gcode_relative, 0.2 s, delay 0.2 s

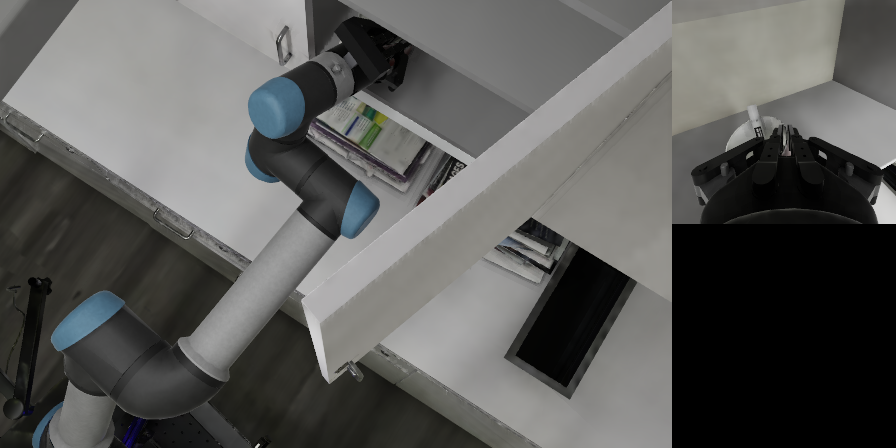R 858 134 647, 88 -9 -46, -18 -97 -16, 7. Camera 360 -188 1927, 16 15 -98, 68 -73 0

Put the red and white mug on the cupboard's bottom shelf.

G91 G1 X0.3 Y-0.1 Z-0.6 A0.0 B0.0 C0.2 S34.1
